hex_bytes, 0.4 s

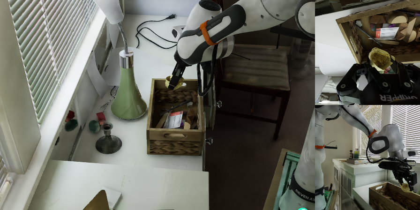R 61 832 1153, -28 95 16, -28 8 -96, 56. Camera 1004, 0 63 77, 100 0 0

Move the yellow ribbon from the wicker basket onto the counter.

7D755A82C80A7E38877B6
